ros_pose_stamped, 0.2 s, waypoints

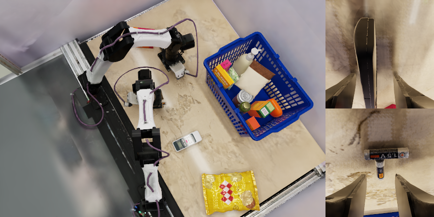R 251 78 26, 12 -6 -99, 46 89 0, 36. L 398 262 14, -3 -1 -100, -100 0 3, 44. Camera 104 -206 1184, 12 21 -97, 86 -51 -1
right_pose: {position: {x: 0.2511, y: 0.0777, z: 0.0258}, orientation: {x: 0.235, y: 0.970, z: -0.017, w: 0.065}}
right_gripper: {position: 0.0356}
left_pose: {position: {x: 0.3980, y: 0.2615, z: 0.0140}, orientation: {x: 0.708, y: -0.706, z: -0.006, w: 0.013}}
left_gripper: {position: 0.0443}

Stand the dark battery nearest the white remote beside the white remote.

right_pose: {position: {x: 0.2460, y: 0.0791, z: 0.0079}, orientation: {x: 0.229, y: 0.971, z: -0.020, w: 0.069}}
right_gripper: {position: 0.0362}
left_pose: {position: {x: 0.4012, y: 0.2626, z: 0.0641}, orientation: {x: 0.705, y: -0.710, z: -0.005, w: -0.004}}
left_gripper: {position: 0.0451}
